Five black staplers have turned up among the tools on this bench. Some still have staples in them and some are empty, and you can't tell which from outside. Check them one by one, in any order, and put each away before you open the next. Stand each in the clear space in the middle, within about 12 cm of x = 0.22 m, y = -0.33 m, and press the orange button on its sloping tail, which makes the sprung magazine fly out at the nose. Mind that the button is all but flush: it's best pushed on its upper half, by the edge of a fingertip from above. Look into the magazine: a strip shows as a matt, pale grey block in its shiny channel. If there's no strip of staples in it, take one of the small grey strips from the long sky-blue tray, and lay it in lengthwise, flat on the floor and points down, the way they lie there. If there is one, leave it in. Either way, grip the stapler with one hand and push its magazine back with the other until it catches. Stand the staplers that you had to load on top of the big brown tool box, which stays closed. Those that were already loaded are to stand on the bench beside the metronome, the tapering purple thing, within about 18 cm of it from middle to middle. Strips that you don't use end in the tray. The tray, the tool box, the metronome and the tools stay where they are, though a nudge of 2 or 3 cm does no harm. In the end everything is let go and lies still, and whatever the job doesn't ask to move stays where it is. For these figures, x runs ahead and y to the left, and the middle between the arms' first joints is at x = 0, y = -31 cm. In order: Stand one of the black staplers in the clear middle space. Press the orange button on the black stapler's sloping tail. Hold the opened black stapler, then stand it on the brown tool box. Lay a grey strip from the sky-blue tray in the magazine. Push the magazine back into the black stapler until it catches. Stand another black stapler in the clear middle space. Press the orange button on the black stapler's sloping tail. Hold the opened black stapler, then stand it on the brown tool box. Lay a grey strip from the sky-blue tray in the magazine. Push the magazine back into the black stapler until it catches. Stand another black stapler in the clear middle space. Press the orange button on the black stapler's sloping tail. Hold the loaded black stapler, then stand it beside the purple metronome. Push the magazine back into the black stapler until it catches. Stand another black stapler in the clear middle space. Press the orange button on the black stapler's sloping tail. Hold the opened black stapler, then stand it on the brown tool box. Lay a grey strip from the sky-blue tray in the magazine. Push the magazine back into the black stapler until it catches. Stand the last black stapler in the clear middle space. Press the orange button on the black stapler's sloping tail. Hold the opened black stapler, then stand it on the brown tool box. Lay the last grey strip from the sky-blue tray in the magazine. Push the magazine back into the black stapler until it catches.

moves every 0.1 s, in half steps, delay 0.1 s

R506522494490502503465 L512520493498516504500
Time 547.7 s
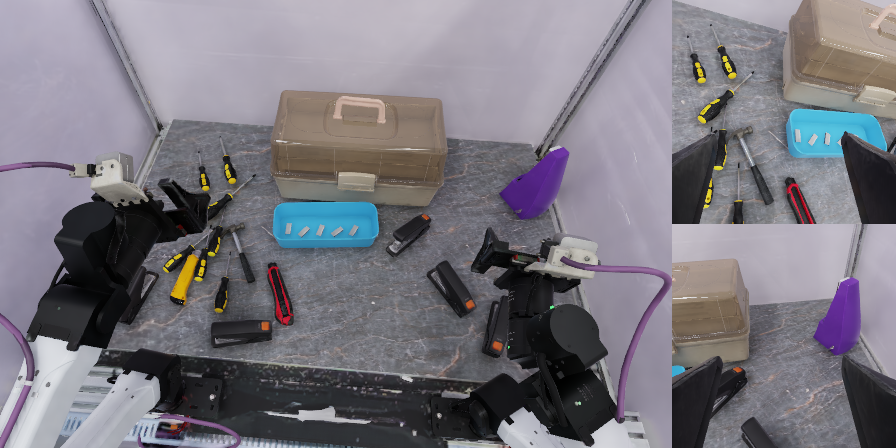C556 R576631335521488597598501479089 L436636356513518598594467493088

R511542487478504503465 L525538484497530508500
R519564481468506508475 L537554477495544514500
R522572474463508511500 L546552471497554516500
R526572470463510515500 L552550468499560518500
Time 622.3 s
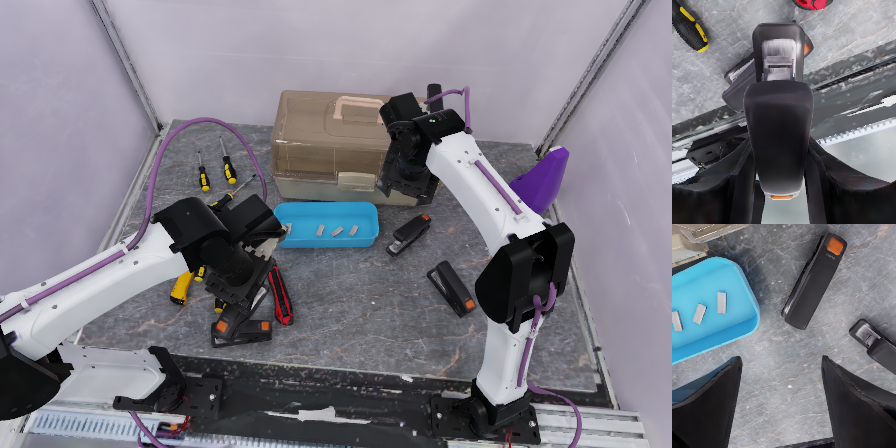C556 R539666379514590541593503464060 L461671321509598515588499453029

R489540461476504502500 L582498521516496493490
R491544457474506502500 L580506525515494491490
R491550455472506502500 L580512527515494491490
R490556449468506502500 L592520528516498493490
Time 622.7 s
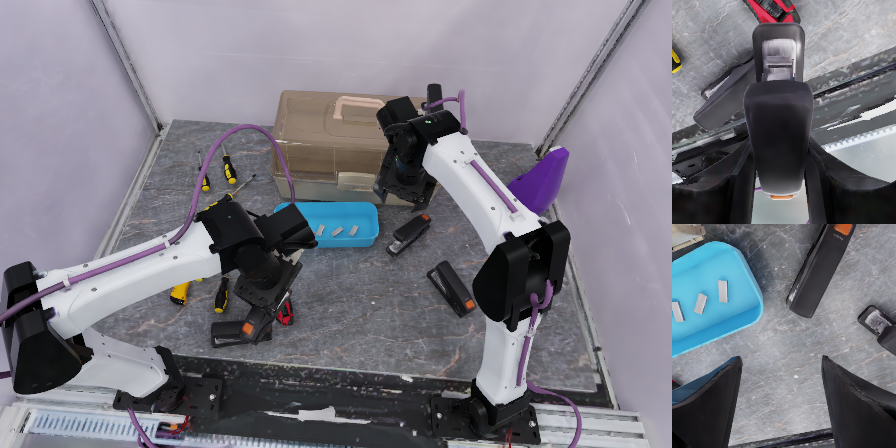C556 R537668377511592537592504461060 L472675321508599515588500452029

R495552452470504500500 L582516526516498493490
R493552450470504500500 L578522529515498491490
R493550450470506500500 L574528533517496489490
R492554446468506502500 L581538535517498489490
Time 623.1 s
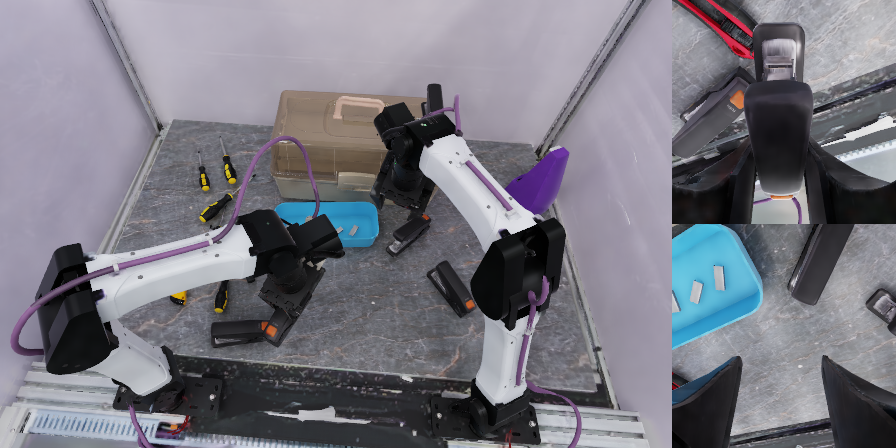C556 R535671374509595531591505458060 L481681322507599515587501451029

R495550450470506500500 L570530529515498491490
R495550450470506500500 L560540526515498491490
R495546452472506500500 L550544525513498491490
R495546450472504500500 L544550523513498491490
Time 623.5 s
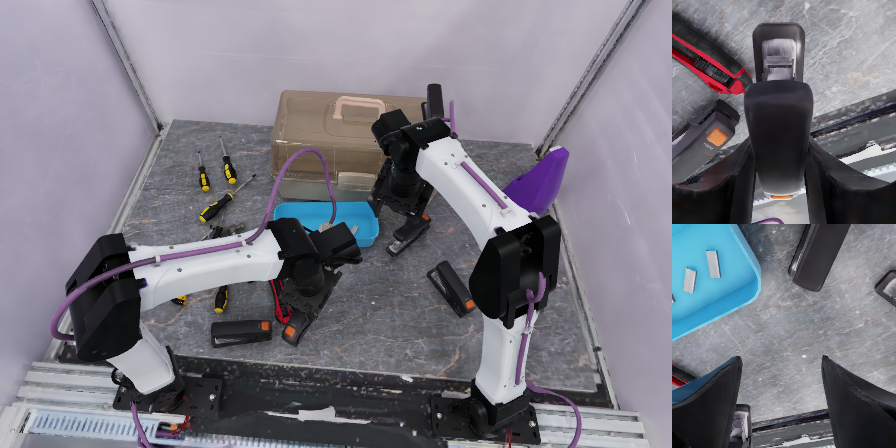C556 R533675371507597525589505455060 L489689324509598516587500450029

R497544450472504500500 L535556516512498495490
R499540456474502500500 L525542512512498497490
R499538458476502498500 L523532510512498495490
R501538458476502498500 L517524511512498495490
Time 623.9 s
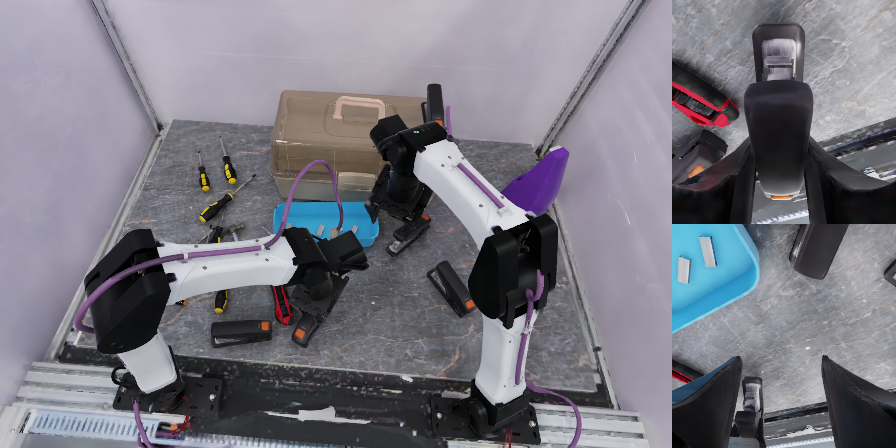C556 R532677369505598520588505454060 L493697326510598516587500450029

R501538456476504498500 L513524509512498497490
R501538458476502498500 L509524507510498499490
R501536460476502498500 L508522505510498499490
R501534462478502498500 L508520505510498497490
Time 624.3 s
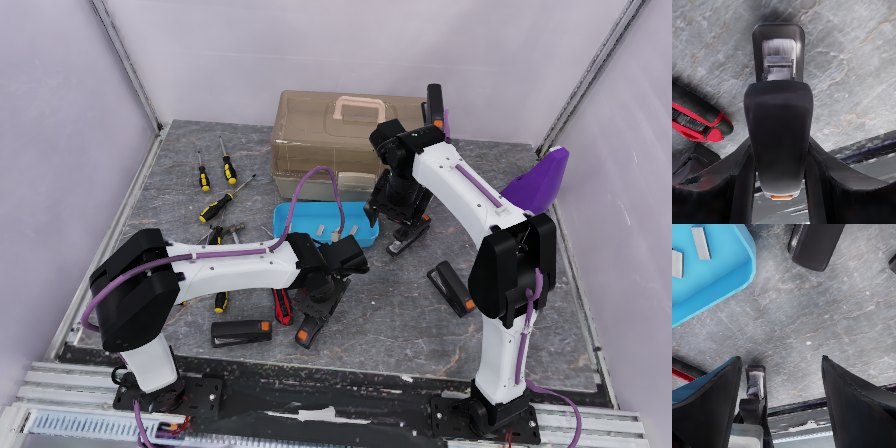C556 R531679367503599517588505452060 L494701326511598517587499450029

R501534460478502498500 L506520506510496497490
R501534460478502498500 L506518506510498499490
R502530464480500497500 L508514505510498499490
R504526468482500495500 L509508507510498499490
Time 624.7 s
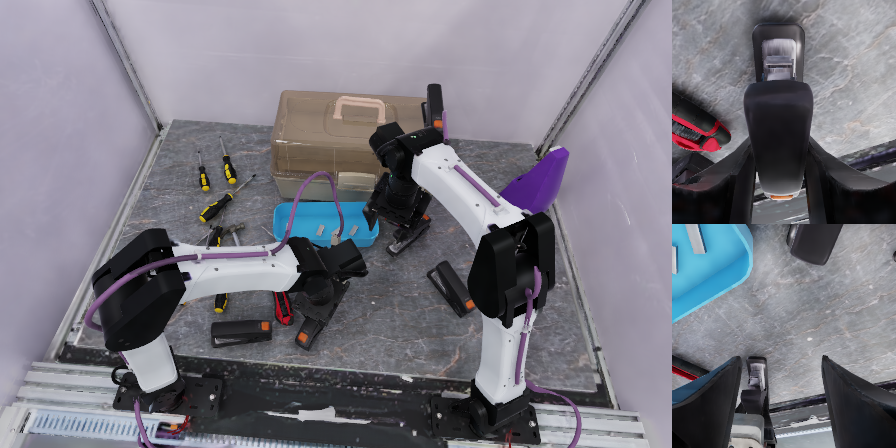C556 R531680366502599514587505451060 L494703326511598517587499450029

R504526470482500495500 L506506506510498499490
R506526470482500495500 L504506504508498501490
R506526470482500495500 L502506502508498501490
R506522472484500495500 L502506502508498501490
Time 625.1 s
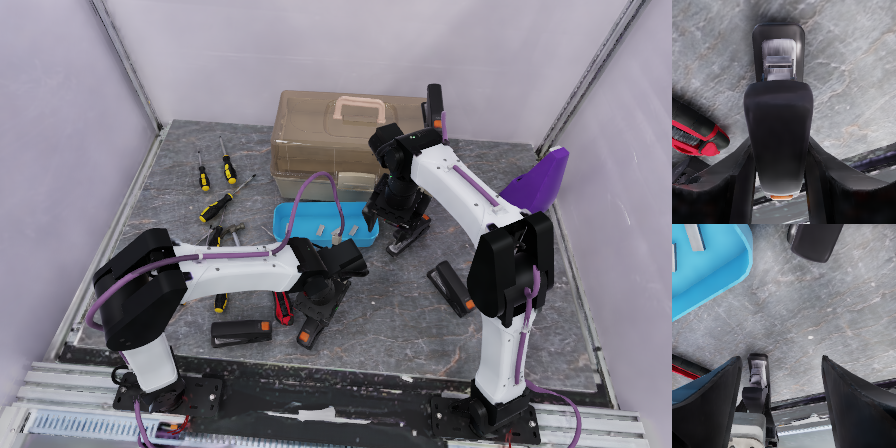C556 R530681365502599512587504451060 L494704327512598518587499450029

R506514478490500495500 L502504502506498502490
R503504486494500496500
R504498494
R502496500
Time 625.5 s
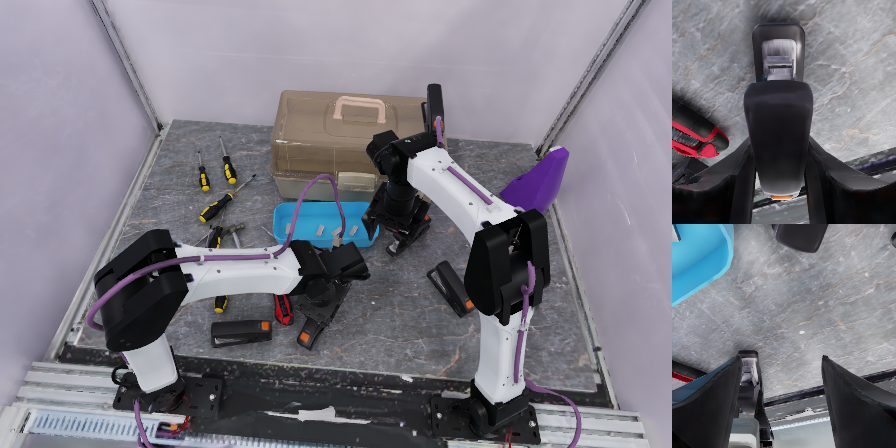C556 R531684362504600506587499451060 L495704327512597520587500450029

R502496504
R500496506
R500496506
R500496506
R500496506
R500496506
R500496506
R500496506
R492498503502500502468 L500500502502498500532
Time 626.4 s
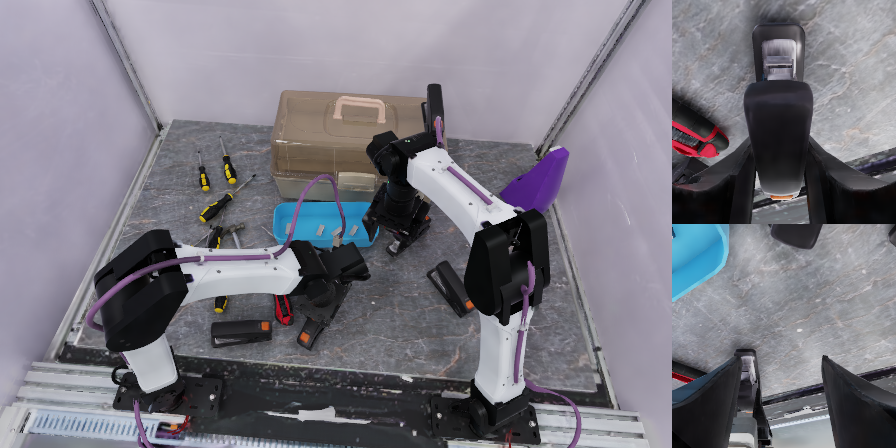C556 R531684361504600505587499451060 L495704327511597520587500450029

R486502499502500500468 L500500502502498500532
R480504495502500500477 L500500504502498500530
R475506492
R473508492 L494478496
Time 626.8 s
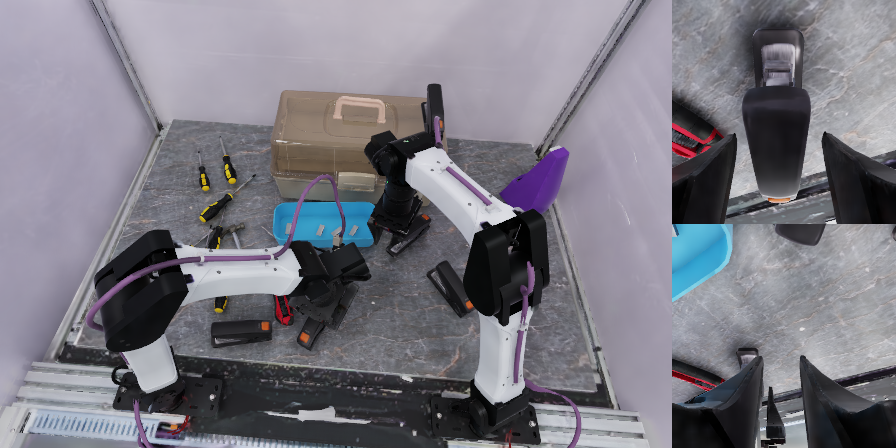C556 R530684361504600506587499451028 L495704327512597522587500451060

R475510492 L493454492
R475514490 L491432489502500500500
R471516488 L493410486506500496500
R467518488 L495412482521500483500
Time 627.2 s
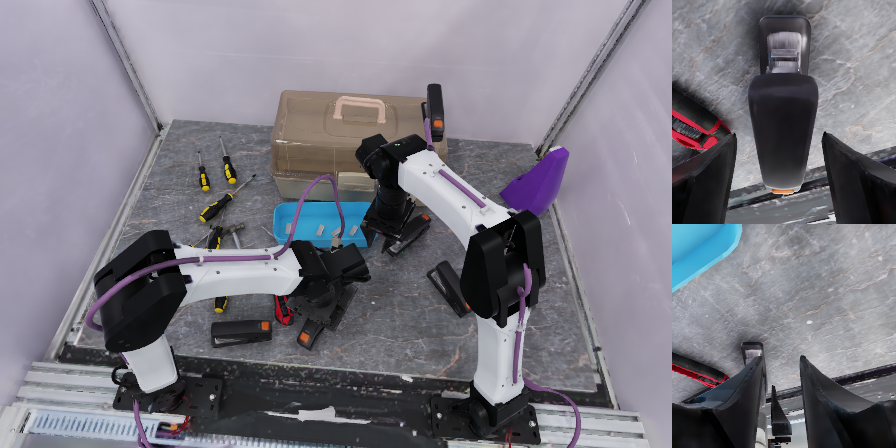C556 R526684359504600506587499451028 L494702326509597521587502451060

R463522486 L491428479534500476500
R463524486 L484452475542500473500
R463524486 L482474477546498473500
R465522488 L491480489550496471500
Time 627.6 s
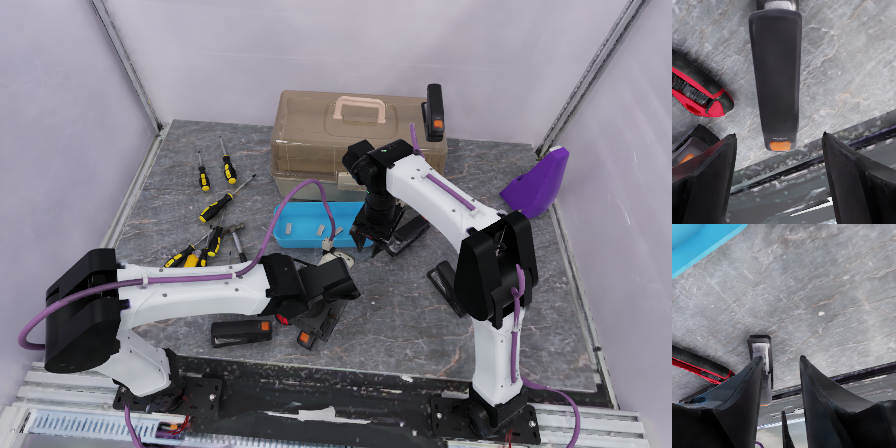C556 R520685357504600505587499451028 L491694320519592534586502449060

R467522488 L500478494552494466500
R471522490 L504472498554494462500
R475520492 L506468500553492460500
R484516497 L509468507540492467500
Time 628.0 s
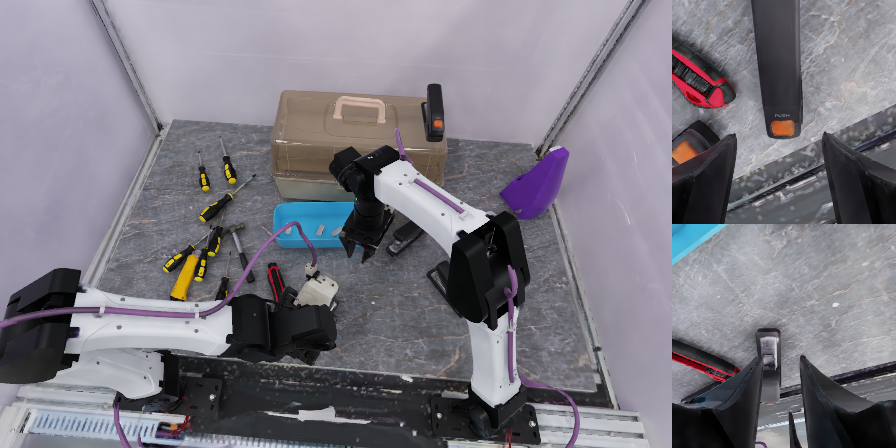C556 R515687354504600505587499451028 L488695315529580553585504447060

R486514499 L509468509536490469500
R488514499 L507468510534490472500
R486514497 L502474502534492474500
R488512499 L502474504527494478500
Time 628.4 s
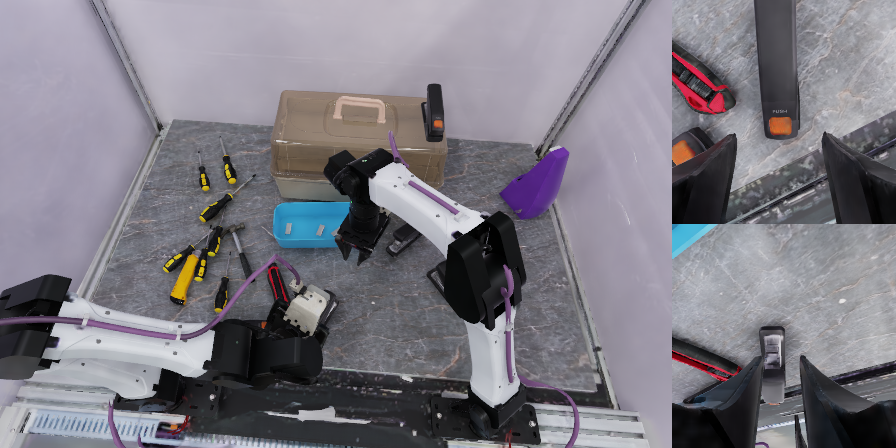C556 R514688353504600505587499451028 L487694314537566565585503448060

R488512499 L503472508525492478500
R488512501 L500472506527492478500
R486514499 L498474498528494476500
R486512499 L498476498525494478500
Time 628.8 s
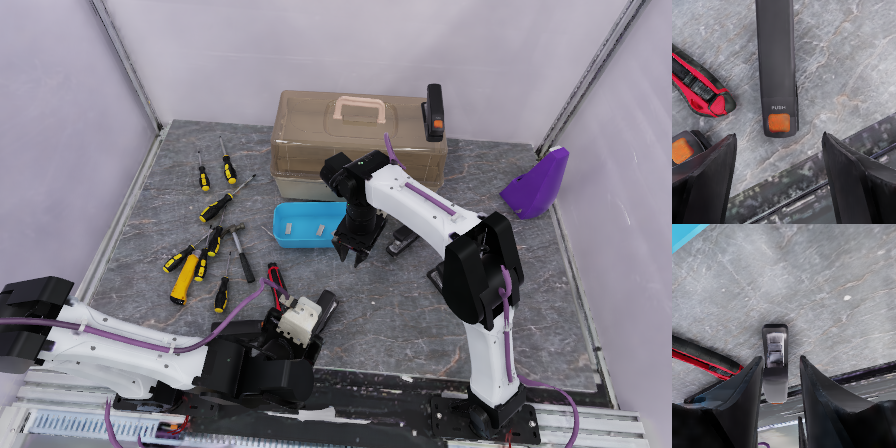C556 R512688353504600505587499450028 L487693312542555572585504448060

R490510501 L500474506517492483500
R494508504 L503474512511492485500
R496506506 L503478512507492489500
R496506506 L503482510505494492500
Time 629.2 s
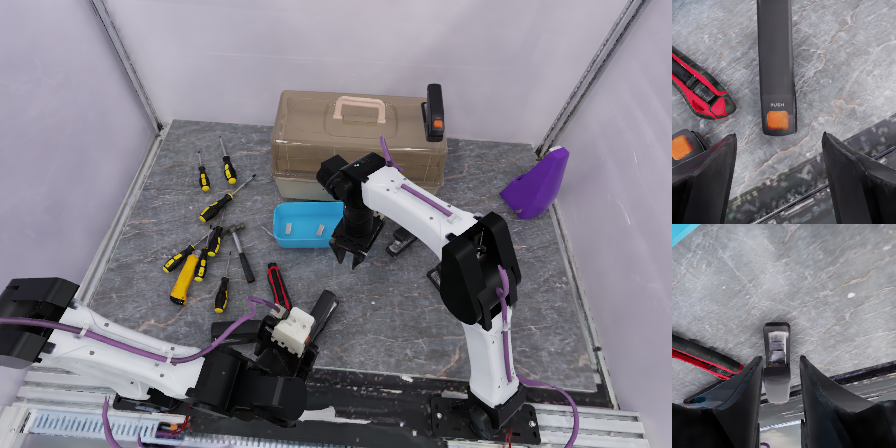C556 R511689352504600505587498451028 L487692311544548576586503449060

R496506504 L501484508506496494500
R496506504 L500486506504498496500
R498504502 L500490504
R500504500 L500496502
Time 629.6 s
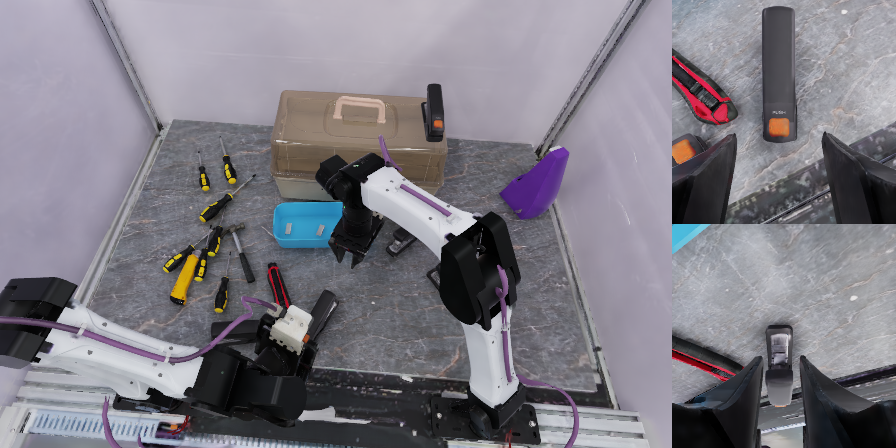C556 R510689353504600506587499450028 L487690312544545578587501451060

R502504498
R502504498
R502504496
R502504496
R502502496
R502502496
R504502496
R504502496
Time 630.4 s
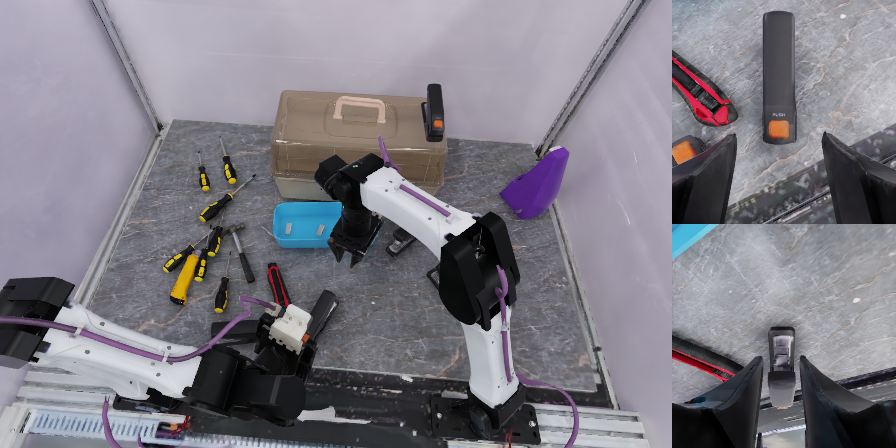C556 R510689353504600507587499451028 L487690313544544578587500451060

R502502498
hold
hold
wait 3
L500500500500500500460
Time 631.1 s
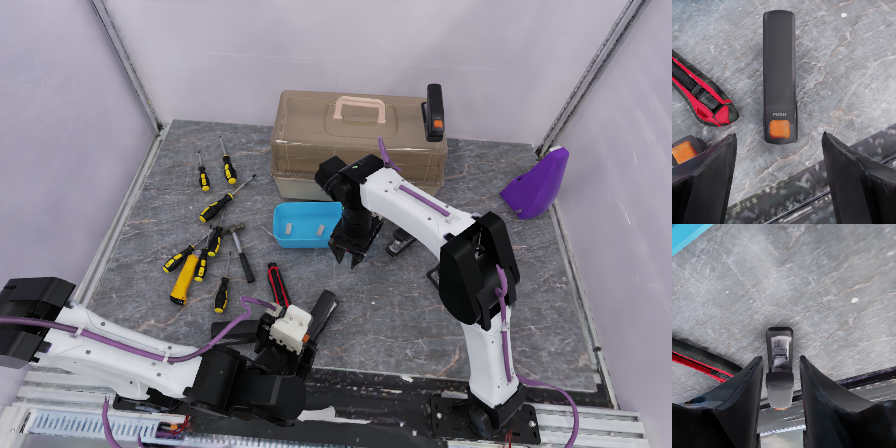C556 R510690353505600506587499451028 L487690313544544578587501451060

L500500498500500500460
L507504512500500500460
L514510523500500500478
L516518525498502498484
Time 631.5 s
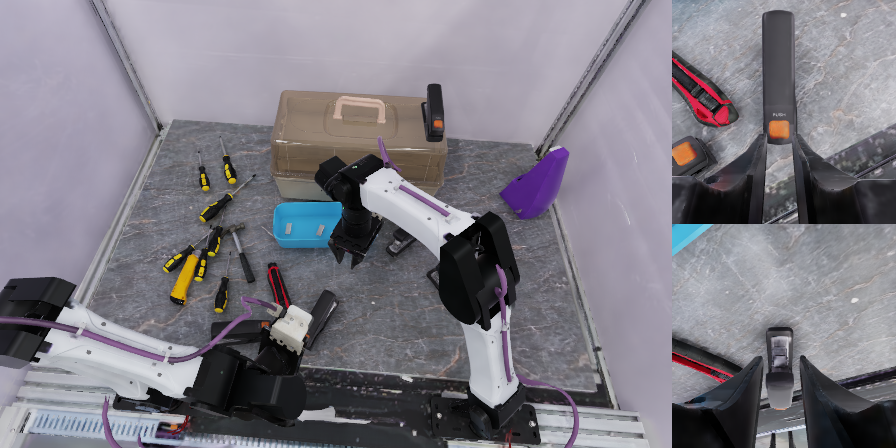C556 R510690353505600506587499451028 L487690313544544578587501451009

L513526519
L513526507498506498500
L512524499498506498500
L510524497
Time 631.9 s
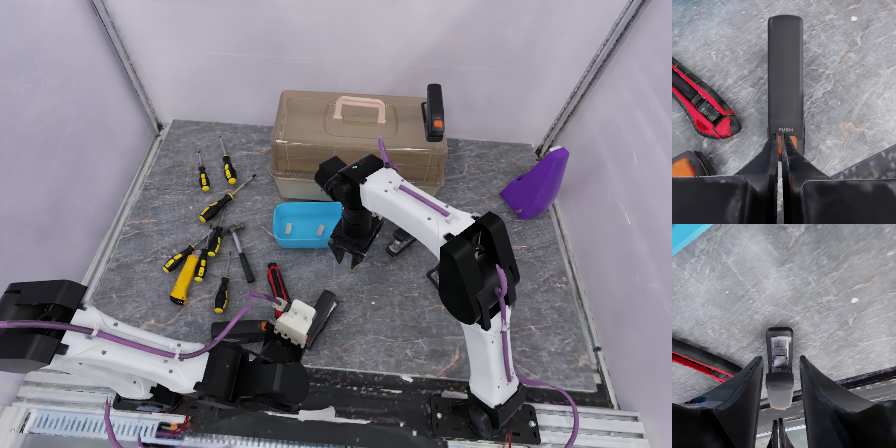C556 R510690353505600506587499451028 L488694316543544579587503451000

L506526498
L500526494496502496500
L493528490496502496500
L493522490
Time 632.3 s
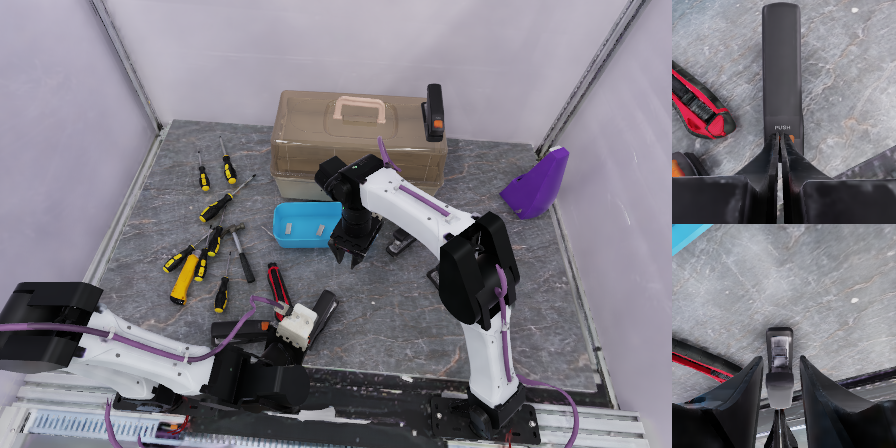C556 R510690353505600506587499451028 L488697316544544579587503451000

L493518492
L491518493
L491518493
L491518493
